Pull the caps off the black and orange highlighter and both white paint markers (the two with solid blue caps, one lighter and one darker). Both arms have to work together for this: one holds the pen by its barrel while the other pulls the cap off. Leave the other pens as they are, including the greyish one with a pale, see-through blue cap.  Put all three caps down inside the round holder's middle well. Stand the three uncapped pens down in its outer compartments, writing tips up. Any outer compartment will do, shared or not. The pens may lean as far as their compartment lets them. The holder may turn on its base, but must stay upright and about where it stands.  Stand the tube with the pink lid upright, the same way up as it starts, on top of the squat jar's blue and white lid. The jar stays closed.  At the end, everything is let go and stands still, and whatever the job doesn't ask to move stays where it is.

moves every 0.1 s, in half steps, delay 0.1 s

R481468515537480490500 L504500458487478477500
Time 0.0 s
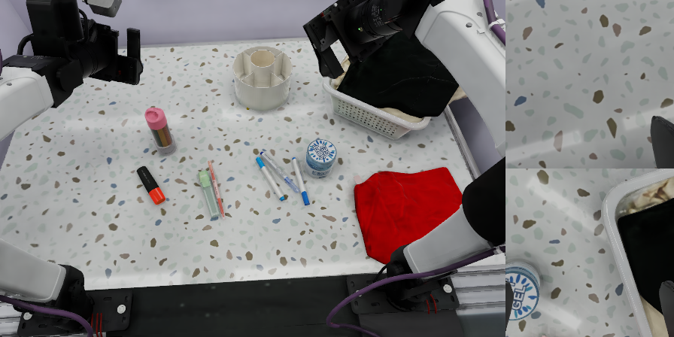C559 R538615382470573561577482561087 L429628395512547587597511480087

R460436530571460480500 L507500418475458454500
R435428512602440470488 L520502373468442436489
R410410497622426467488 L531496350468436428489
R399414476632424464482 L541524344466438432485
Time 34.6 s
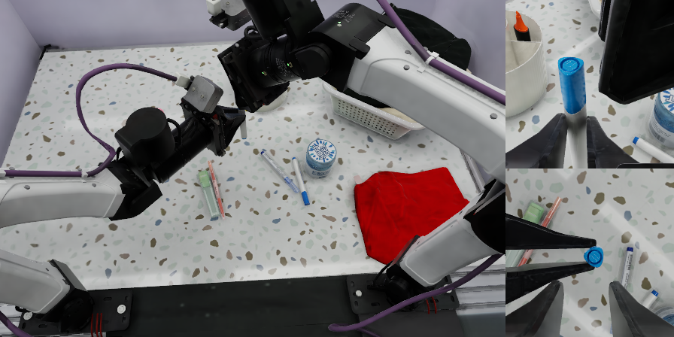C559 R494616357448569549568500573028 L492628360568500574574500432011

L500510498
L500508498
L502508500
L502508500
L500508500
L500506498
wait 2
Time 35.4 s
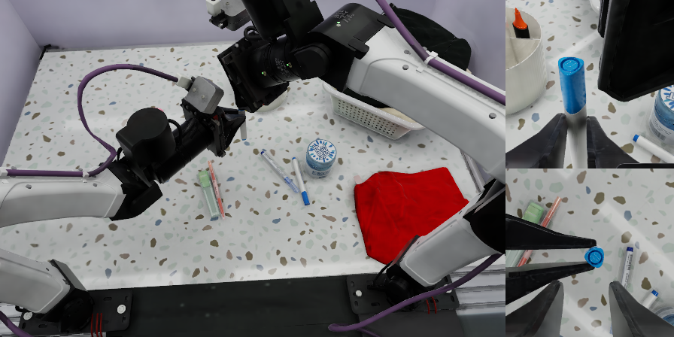C559 R494617357448569549568500573028 L492629360568500574574500432011

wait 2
R493520512496502498500
R486536525492502494500
R482542529490502491500
R478536527492502494500
R489518515
R496500506
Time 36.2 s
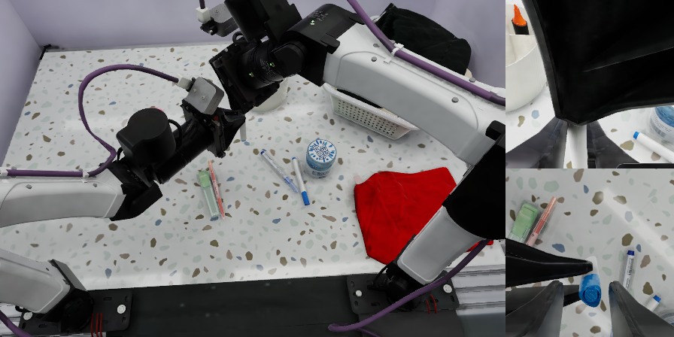C559 R491623361451574546569500573028 L492630360568501574574500432011

R500492502502502502472
R500492502502502502472
R502494502500500502481
R500494500500500502489
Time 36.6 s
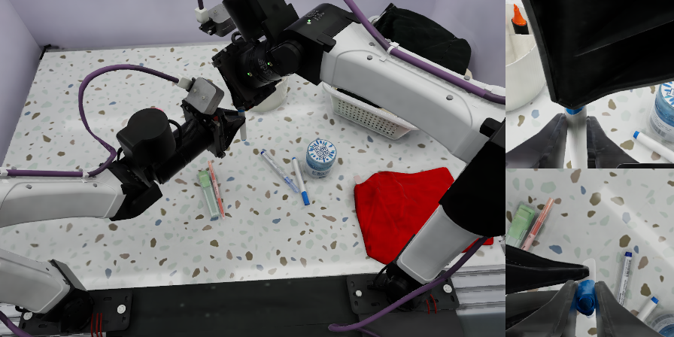C559 R491623362452574547569499572012 L492630360568501574574500432011

R500494500500500502489
R498494498500500502489
R498494500
R498494498
R515490483492500494490 L498528498491502510490
R530486468485502485490 L496560496481500517490
R530450468487502487490 L494588494472500526490
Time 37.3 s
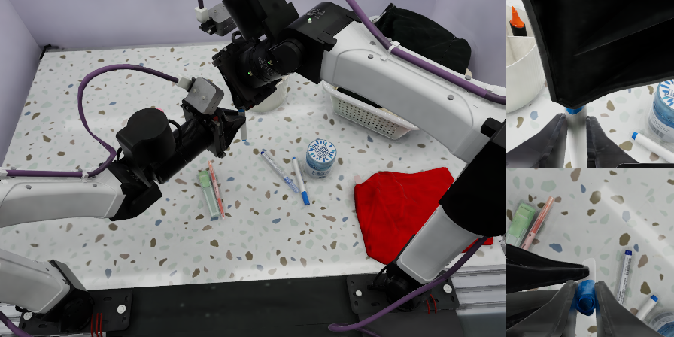C559 R491623361453575546569499572012 L493629359569501572572500431011

R528420470490502491490 L488620495462496536490
R517380479500502502490 L482644499455494543490
R507348486507500510490 L474674498447492553490
R476286503532498538490 L470700498440490559490
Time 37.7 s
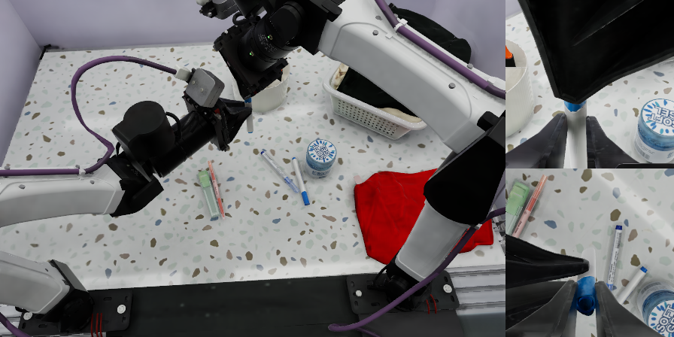C559 R494612361458579545570498571012 L495625359572499570570500428011

R457260519549498555490 L474662498453492547490
R465332510539498544490 L484562507481492521490
R472396502528496532490 L497502518498494504490
R480468501511498515490 L501486522504494500490
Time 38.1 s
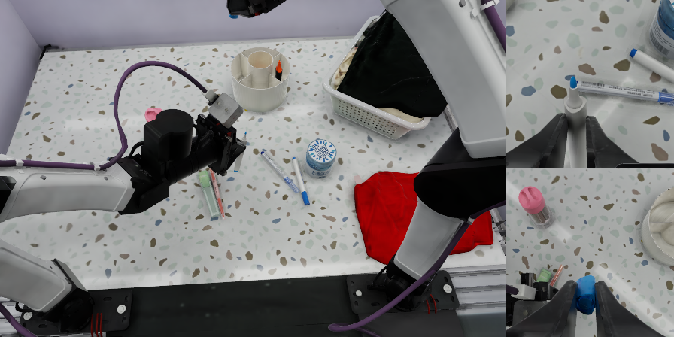C559 R491574364439550562571499571012 L493649357567532567571499429011

R488492499502498506490 L501484524504494498490
R496490530504506506490 L501484524504494498490
R500484564507512510490 L501484524504494498490
R506514605504520506490 L488456563520478493490
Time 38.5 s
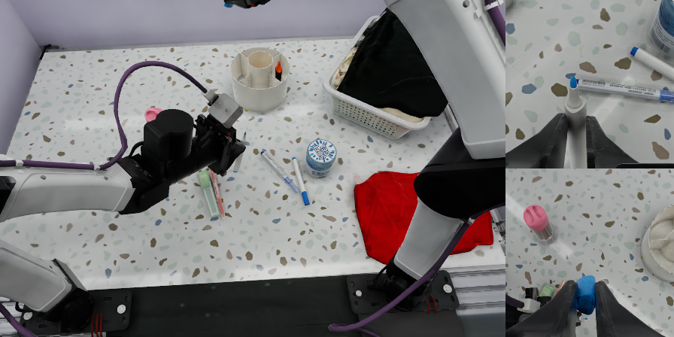C559 R490570365437545564571499571012 L492649357567532567571499429011

R508554635498524500490 L474428605535462488490
R504606638486522491490 L461408644545448485490
R500636630481520487490 L455394660549442481490
R501656622479516487490 L454390666549444477490
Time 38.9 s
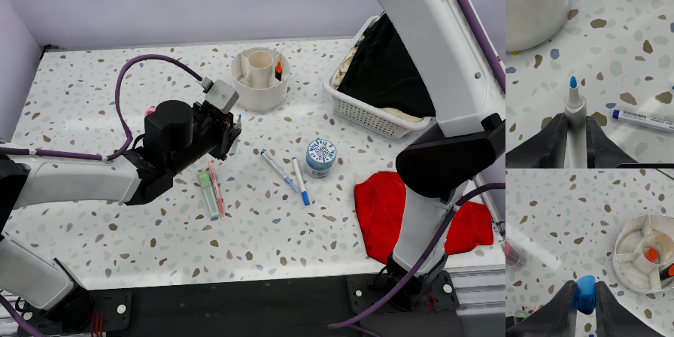C559 R494577383446546570579499561012 L489645369557524579580504440011

R503662618479516487490 L452390661549444477490
R505660619481516489490 L457398650545450477490
R505656620483514491490 L462406638541456478490
R507656615484514493490 L480426603531470482490
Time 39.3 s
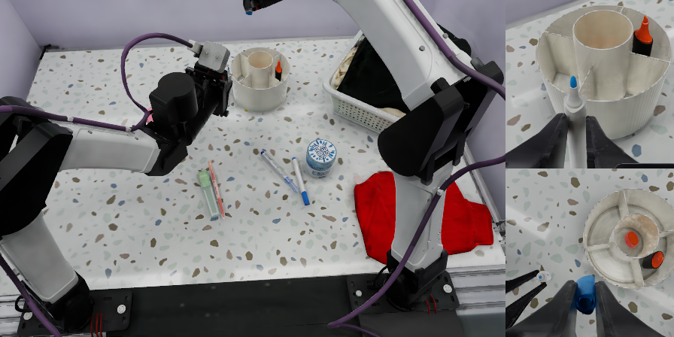C559 R496600400457559568584499554012 L484635392537504593593506463011

R510658607484512493490 L492444576521482487490
R511642593486510493490 L496462542512492493490
R509628583488510495490 L499472522508496494490
R506604566492508498490 L495480514506496496490
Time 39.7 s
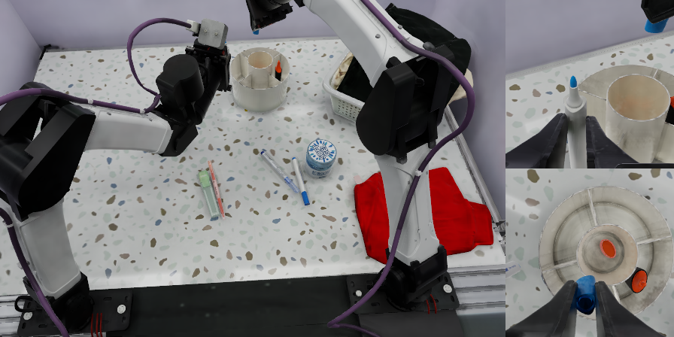C559 R500623415465568565588500547012 L483629403529495596596504471011

R505578556496506500490 L495484510506496496490
R504548538 L497484510506496496490
R502530528500502502490 L497484510506496496490
R499520518 L495484510506496496490
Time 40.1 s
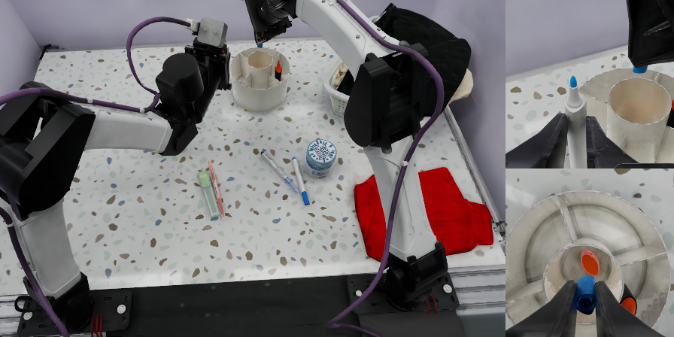C559 R502636422469571563590500544012 L483629404529494596596504471011

R495518512 L496486508504498498490
R496520506 L496492504
R496518504 L498496502
R496518504
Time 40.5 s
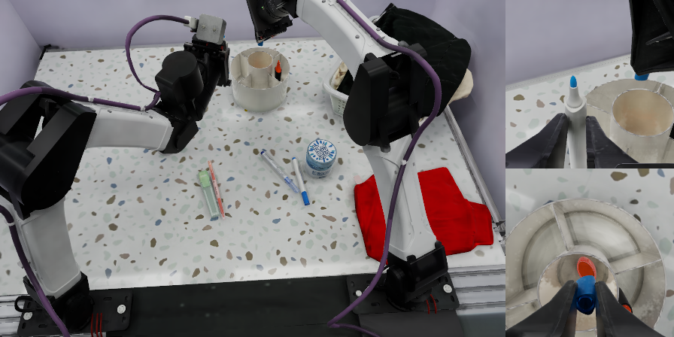C559 R502636423469571563590500544012 L483627405528492596596503473011

R496518504
R496516504
R498514504
R498508502
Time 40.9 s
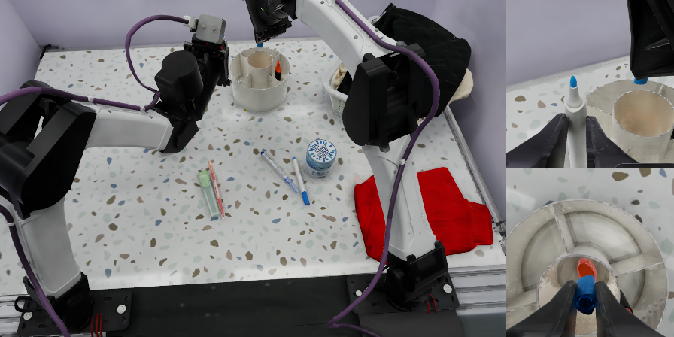C559 R501637424469571563590500544012 L482627405527492596596503473011

hold
hold
hold
R494512498 L515516521
R488524497496498498490 L527530544
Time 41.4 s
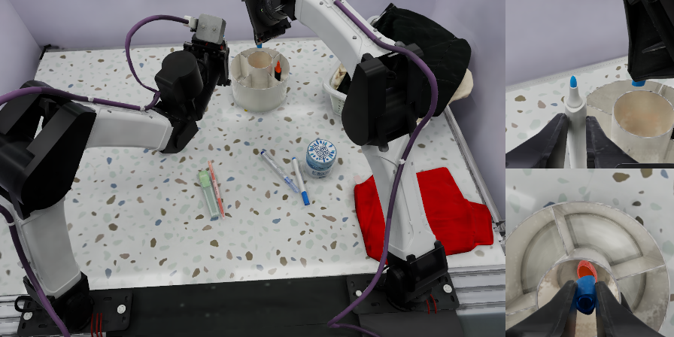C559 R501638424469571563590500544012 L483627405527492596596503473011

R488544497492498496490 L537542556
R492560498488500493490 L535554556
R494568498488500493490 L522560533494500504490
R496564498488500493490 L511558519492500506490
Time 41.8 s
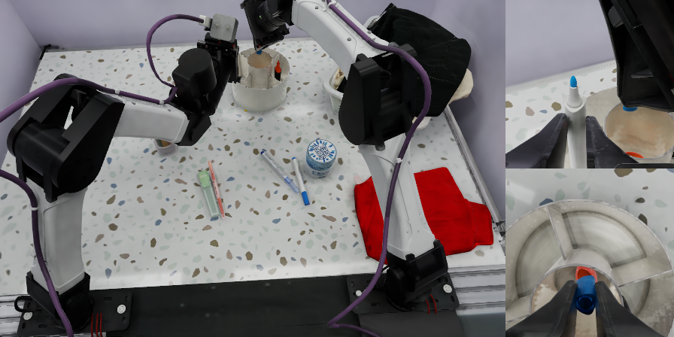C559 R501645425470574561590500544012 L488633413527492596596504473011

R496548496490500495490 L504564506490500505490
R496542496492500496490 L502568504490500507490
R496530496494500496490 L502566504490500507490
R496514498 L502558502492500506490
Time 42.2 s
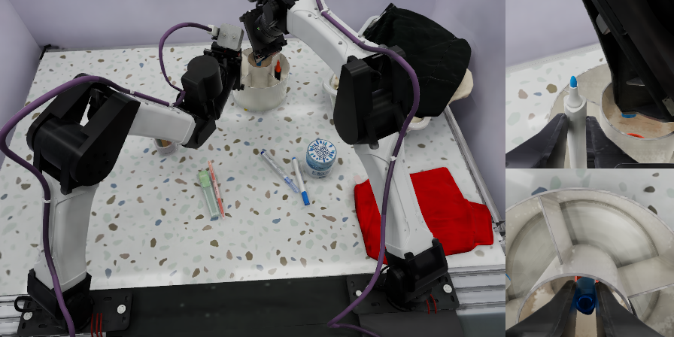C559 R501654424471578556590501544012 L489644415528499596596506472011

R496502498500500498514 L502534502494500504490
R498498498500500498507 L500514502
R498494498500500498506
R500496496
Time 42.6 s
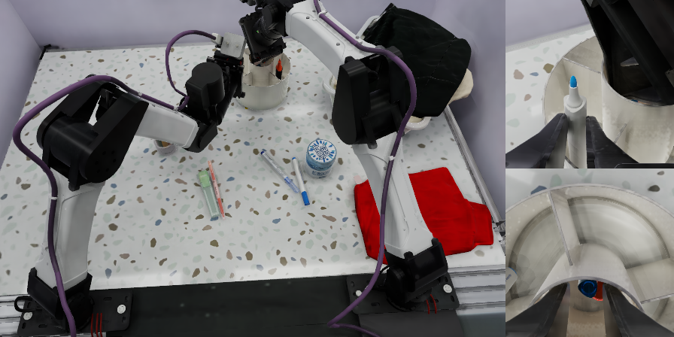C559 R500655425471578556589501545020 L489648415528501596596507472011

R500496496 L500506500
R500502492 L500506500
R500502492 L500506500
R500502492 L500506500500500500514
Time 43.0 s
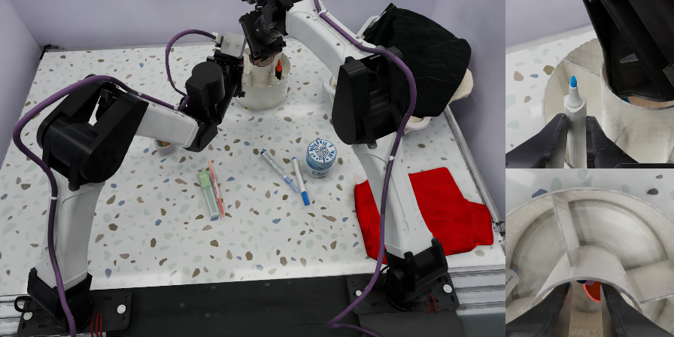C559 R500654425471577556589501545019 L489648415528501596596507472011

R498502494 L498506500500500500509
R498502496 L498506500500500500508
L500504500
hold
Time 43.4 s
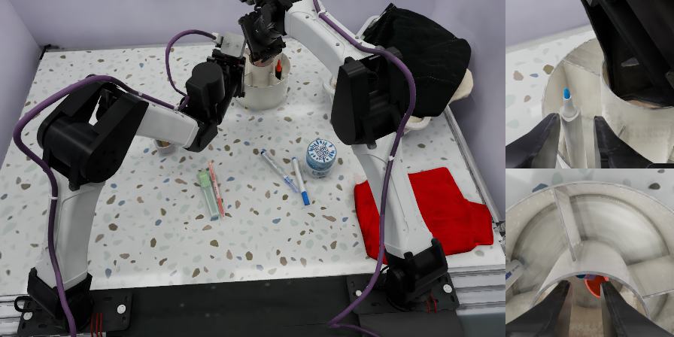C559 R500654424472578556589501545019 L489648415528501596596507472020

hold
R502458500508500504500
R502416498516500507500
R504356494525508516500 L497460486504500496500
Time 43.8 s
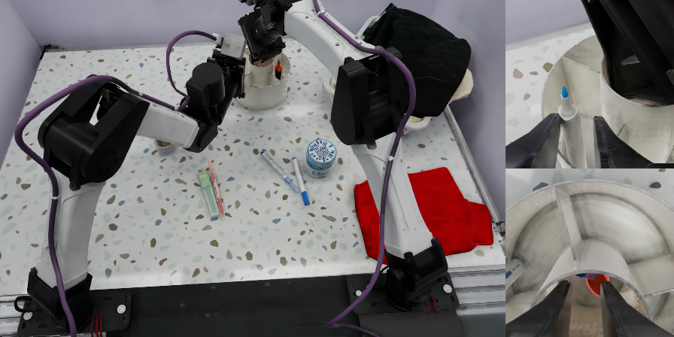C559 R500654424472578556589500545019 L489649415528502596596507472020

R507298490537514524500 L494422472510502493500
R514258463542520533500 L491390445521510517500
R520246439544522537500 L491358419532518542500
R528280405536524536504 L496364394542526577500
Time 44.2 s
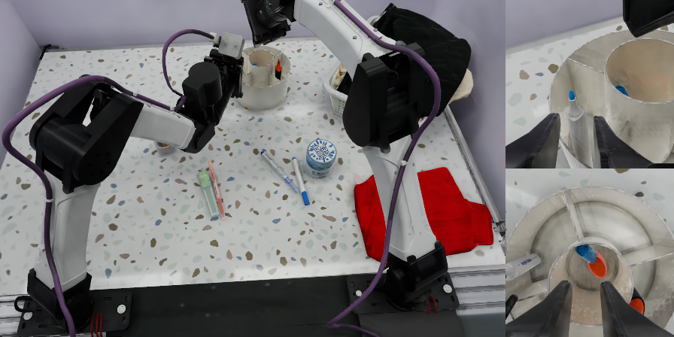C559 R502630419470568567592503539019 L486641411528499596595513472020

R533318390530526538500 L503392378546532603500
R538400370516526533507 L514440363547534619504
R540458360506524528500 L518474361549536627500
R543508356500522526506 L514486363555536627506
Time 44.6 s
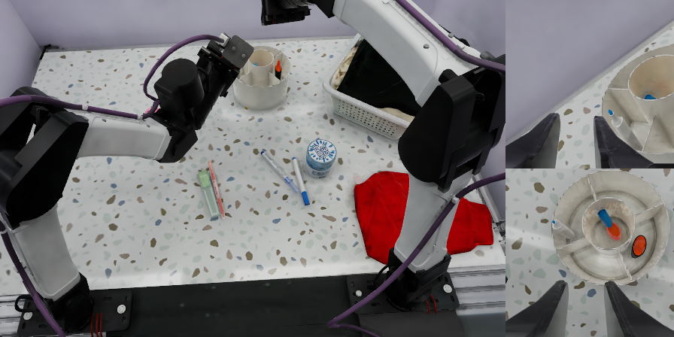C559 R507610401469558575594511531024 L485625396540493591579554470021

R541530356498522526500 L510480362561536624500
R540548362499520524506 L508472360569536618505
R538558366499518524500 L510468358573538613500
R533580378497514520505 L508476360574536603505
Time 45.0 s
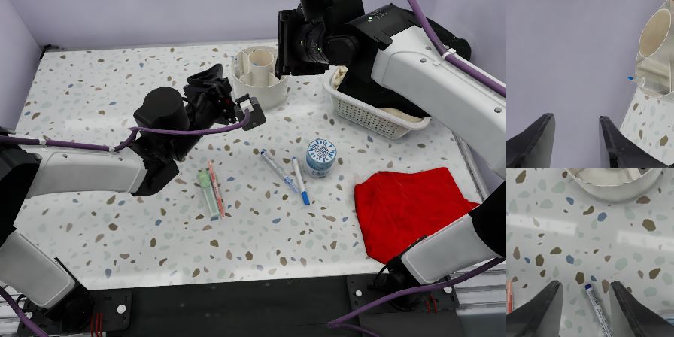C559 R514618375471561574596519523030 L485622377557496582532593482027

R533602386493512514500 L504486364573534594500
R528630399486508505500 L499504390552524567500
R525648409480506497500 L493516413533518546500
R523656423475502488500 L497522448514510527500
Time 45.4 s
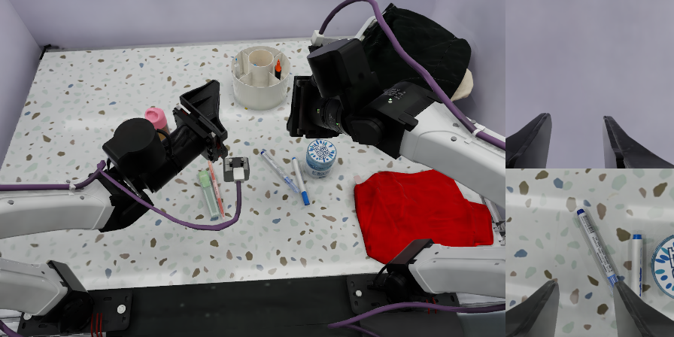C559 R520636355471566569596522519034 L483617360568495573494599513030

R522658429471500480500 L502524468505508516500
R519624447477498481500 L507522478499508510500
R518598459481498483500 L507524480498508508500
R511554479491500489500 L507524480496508508500
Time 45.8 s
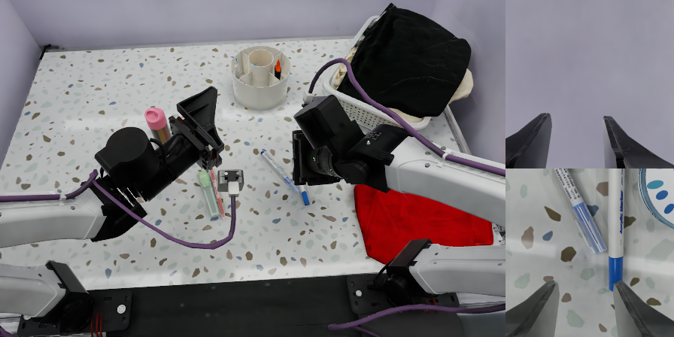C559 R524659342478580556597514518034 L482617357569495572487597519030

R506526494 L507524480496506508500
R502510500 L507520482496506506500
R504508502 L505510486498504504500
R504508502 L500504494
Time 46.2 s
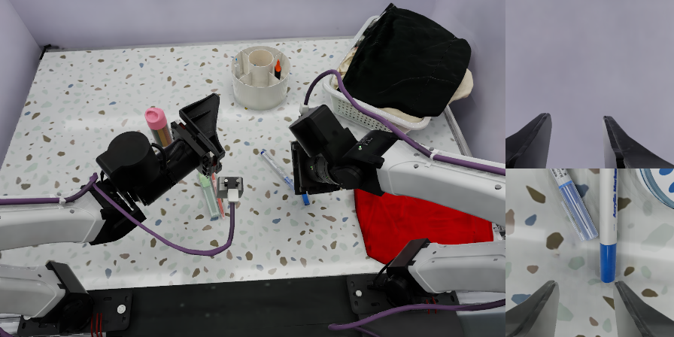C559 R524663340481583553598511518034 L483619355571498570485597518030

R504508502
R504508502
R504506500
hold
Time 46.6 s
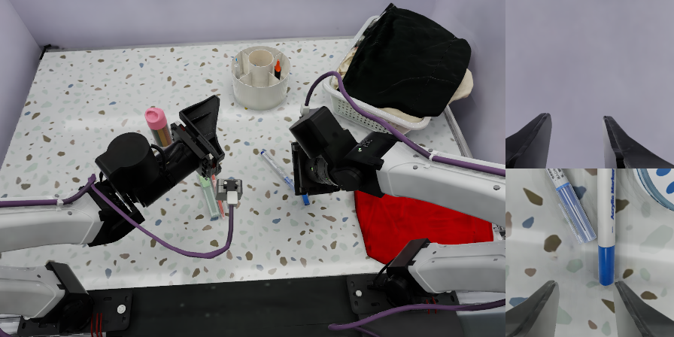C559 R525664340481582554598511517034 L483619355572499570484597517030

hold
hold
hold
hold
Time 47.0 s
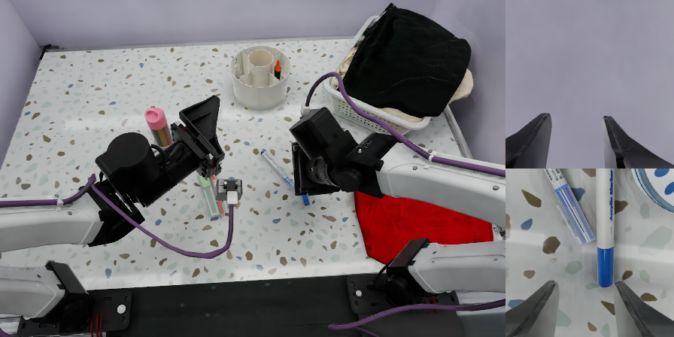C559 R525664341481582554598511517034 L483619355572499570484597517030

hold
hold
hold
hold
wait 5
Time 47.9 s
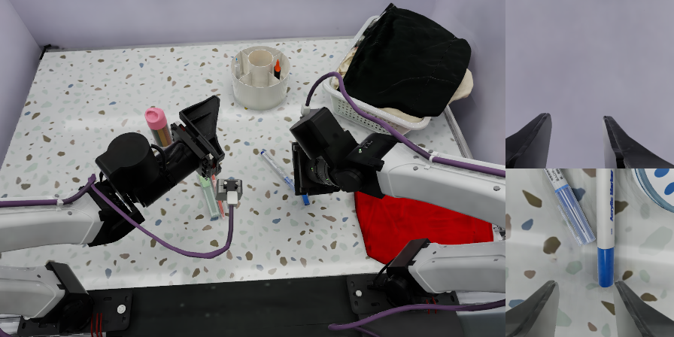C559 R525664341481582554598511517034 L483619355572499570484597517030

hold
hold
hold
hold
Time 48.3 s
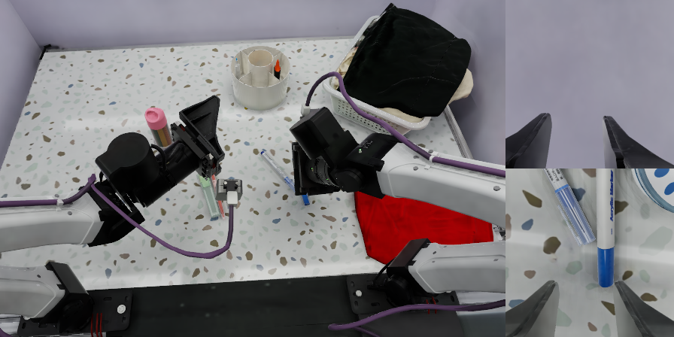C559 R525664341481582554598511517034 L483619355572499570484597517030

hold
hold
hold
hold
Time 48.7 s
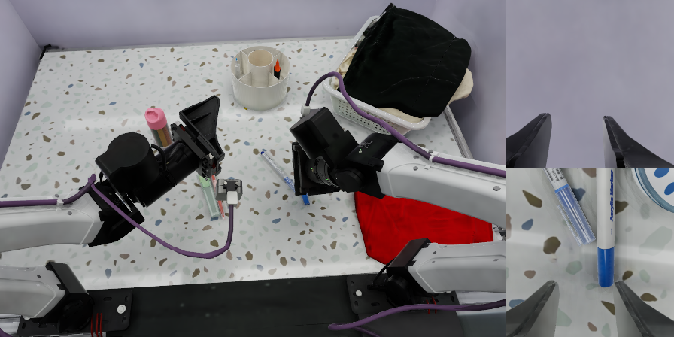C559 R525664341481582554598511517034 L483619355572499570484597517030

hold
R506524498493494490500
R510546497487488477500
R510560495481488475500
R508560494481490475500
R502540500487494483500
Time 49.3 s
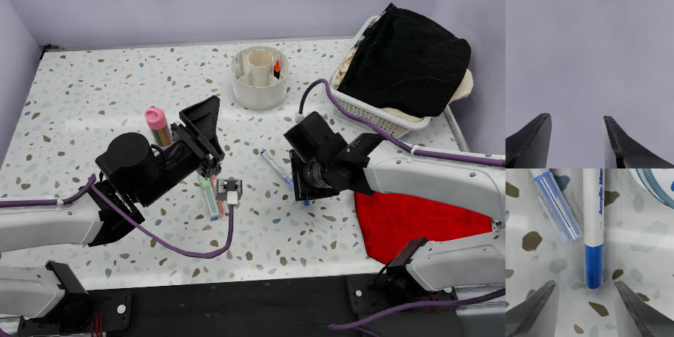C559 R527671339488587548598504519034 L483619355572499570484597517030

R496526504491496489500
R494516508494498494500
R489508511496498496500
R487502513
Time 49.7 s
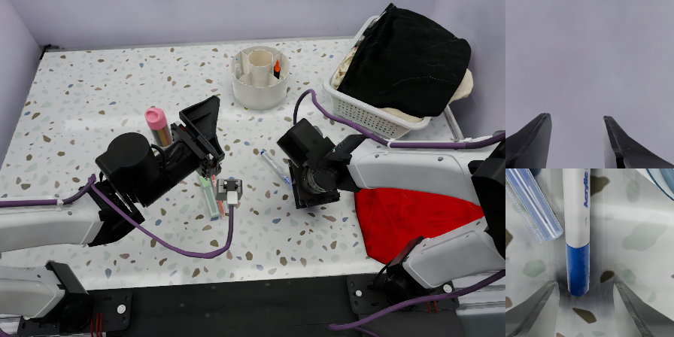C559 R529677337494591541598498520034 L483619355572499570484597517030

R487500515498496498500
R489504511498496498466
R491506512496496498466
R494506508498498498478
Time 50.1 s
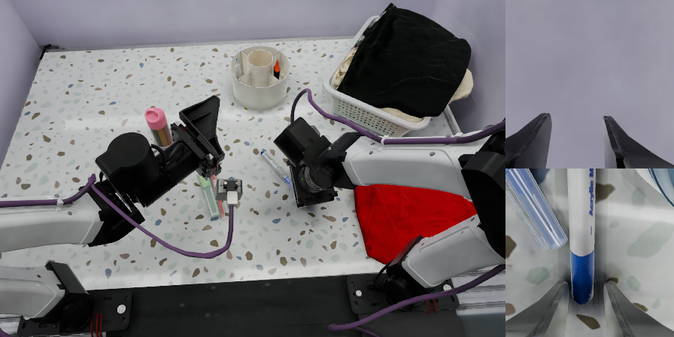C559 R528677338495591540598497520017 L483619355572499570484597517030

R496506506498498498490
R500482492500488500489
R509460481502482504489
R495422484502468506490
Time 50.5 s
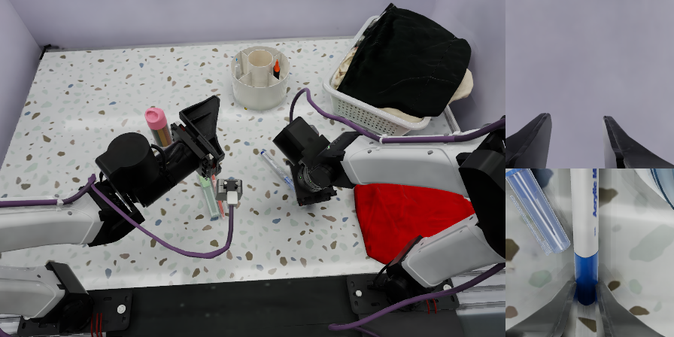C559 R527677338494591541598497521012 L483619355572499570484597517030

R481394489500456508490
R453376511494444502490
R432366532490438497490
R419360543492434496490
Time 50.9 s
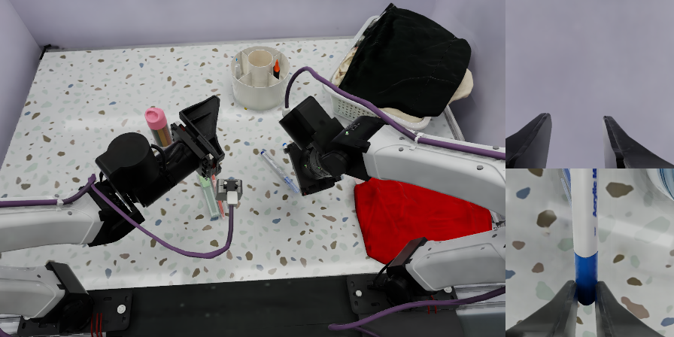C559 R523660340482589542593501537012 L483619355572499570484597517030

R419364543492434496490
R421366547500440498490
R421362553506446502490
R431378556514464509490 L517506515498500500500
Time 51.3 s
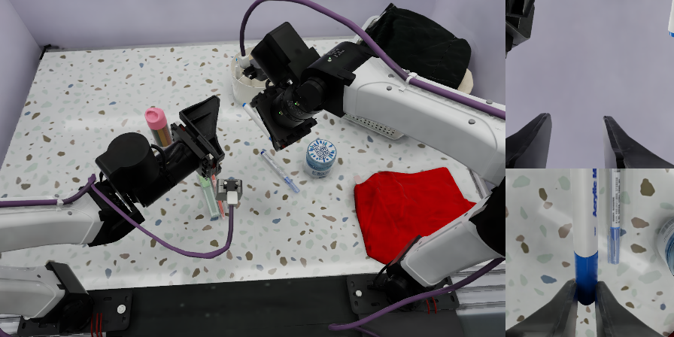C559 R508637351470587539580501560012 L483619355572499570484597517030

R441394557517480513490 L532512530494500502500
R468440532511490511490 L540504538
R483470515504494506490 L542474543500500496500
R494492506500494502490 L528458530504500492500
